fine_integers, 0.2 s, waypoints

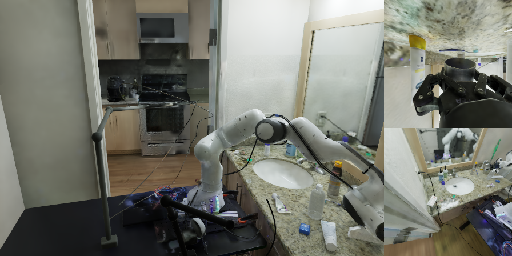R 549 -373 88, 55 78 -31, -81 58 2, 81. Camera -408 -1120 744, 25 92 -30, 97 -26 0
54880,-37315,8773,-8691,17322,6652,8089

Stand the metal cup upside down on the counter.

54477,-36349,6441,-9087,18081,5994,4050
